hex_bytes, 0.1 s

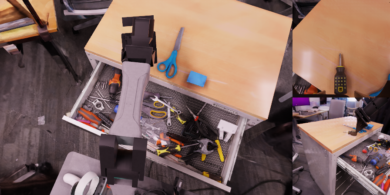R -22 716 409, -7 77 64, 100 1 9, 57. Camera 763, 0 94 34, 100 0 0

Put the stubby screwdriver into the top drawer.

7EA7FF84B8087EF8053C0
